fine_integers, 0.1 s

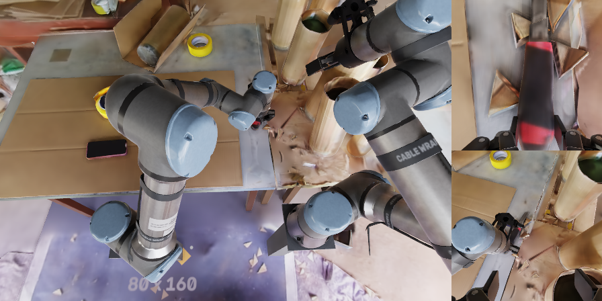R 351 -297 408, 47 17 -87, 34 -94 0, 87. L 440 -159 17, 17 -2 -98, -9 -100 0, 44. Camera -159 -20 928, 45 -1 -89, -4 -100 -1
35096,-29735,40768,-29087,-5185,-7774,8731,44034,-15879,1742,31191,-1420,2750,4383

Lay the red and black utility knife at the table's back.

35098,-29736,40765,-29088,-5189,-7769,8760,44044,-15863,2600,31191,-1420,2750,361
